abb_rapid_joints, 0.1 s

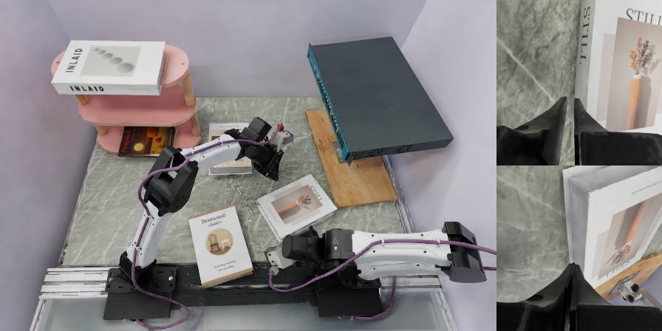R joints 81 49 24 -46 26 -39, 113 -179 73, 47 23 -85, 76 37 53, 0. L joints -43 129 100 -28 30 -1, 325 -109 72, 0 -70 -72, -77 -46 44, 9. Camera -179 8 966, 52 -2 -85, -2 -100 2
T_ROB_R: MoveAbsJ [81.2,49.4,24.4,-45.8,25.7,-39.0], vmax, fine, tool0;
T_ROB_R: g_MoveTo 0.0;
T_ROB_L: MoveAbsJ [-42.6,128.8,100.0,-28.4,30.5,-1.5], vmax, fine, tool0;
T_ROB_L: g_MoveTo 9.4;

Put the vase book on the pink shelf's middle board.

T_ROB_L: MoveAbsJ [-42.6,128.9,99.4,-27.8,30.4,-1.7], vmax, fine, tool0;
T_ROB_L: g_MoveTo 9.2;
